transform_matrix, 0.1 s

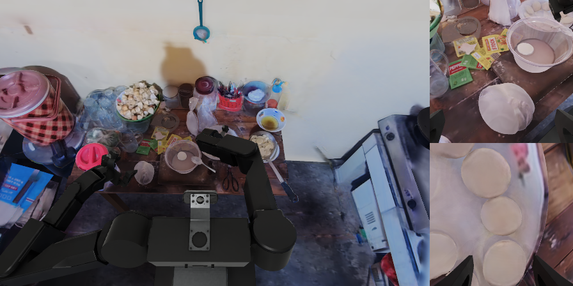R 509 -97 44, -6 -46 -89, -45 -78 43, 53. L 341 331 228, 66 -49 -57, -59 -80 0, 99. Camera -131 -30 1219, 51 -1 -86, 1 -100 1
right matrix: 0.889 -0.454 -0.061 0.509 -0.429 -0.780 -0.455 -0.097 0.159 0.431 -0.888 0.044; gripper: 0.053
left matrix: 0.460 -0.595 0.659 0.341 -0.343 -0.804 -0.486 0.331 0.819 -0.003 -0.574 0.228; gripper: 0.099

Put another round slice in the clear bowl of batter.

right matrix: 0.890 -0.451 -0.066 0.507 -0.428 -0.777 -0.461 -0.100 0.157 0.439 -0.885 0.040
